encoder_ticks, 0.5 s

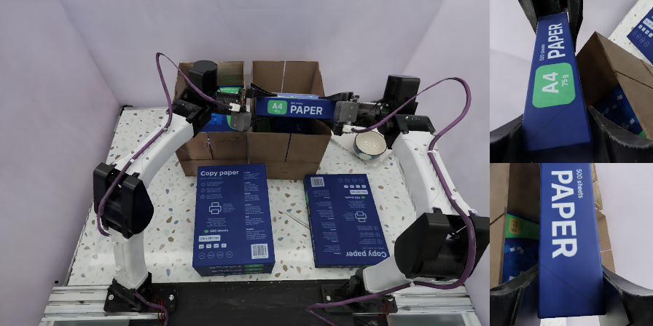R joints -5 91 85 -27 -69 -84, 427 -191 323, 38 90 -20, 63 -9 77, 49. L joints -25 116 108 -7 69 71, 431 -63 328, -8 -99 -10, -54 12 -83, 52. Camera -80 -1 851, 54 1 -84, 0 -100 -2
1986,3085,3018,1739,1264,1097,49,1761,3367,3277,1970,2827,2852,52

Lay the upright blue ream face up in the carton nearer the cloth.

1998,3291,3318,1527,1179,981,6,1818,3503,3427,2133,2855,2618,7
